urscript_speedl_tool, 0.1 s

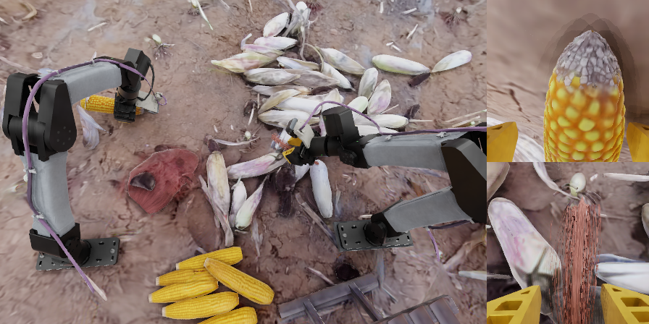R 166 686 360, -68 67 30, 42 2 91, 39. L -373 717 528, -43 87 24, -1 26 -97, 73. Camera 991, 3 91 41, 100 -4 0

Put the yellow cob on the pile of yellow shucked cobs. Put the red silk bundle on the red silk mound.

speedl(in_tool([-0.007, -0.004, 0.002, -0.01, -0.02, -0.02]), a=5) # right
rq_move(161) # right
speedl(in_tool([0.000, 0.000, 0.000, 0.00, 0.00, 0.00]), a=5) # left
rq_move(168) # left
